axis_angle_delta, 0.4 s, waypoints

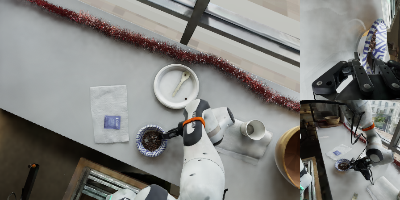R 371 -47 25, -53 57 -63, -43 46 78, 24. Camera 424 49 1065, 8 2 -100, 37 -93 1

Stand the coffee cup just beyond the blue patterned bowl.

position: 5.6 -7.1 4.0; rotation: -0.91 0.07 0.41 13.0; gripper: 2.4
